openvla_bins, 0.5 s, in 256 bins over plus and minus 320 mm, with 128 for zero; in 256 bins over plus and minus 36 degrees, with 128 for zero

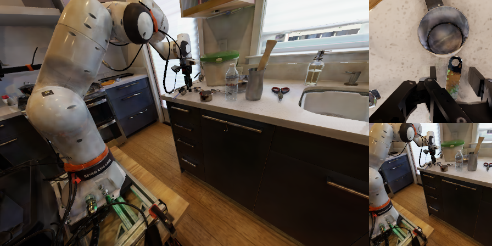R 34 -248 980, 13 86 50, -24 -46 85, 44. Camera 314, -13 -85 -50

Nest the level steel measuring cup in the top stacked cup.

128 128 128 128 128 128 0
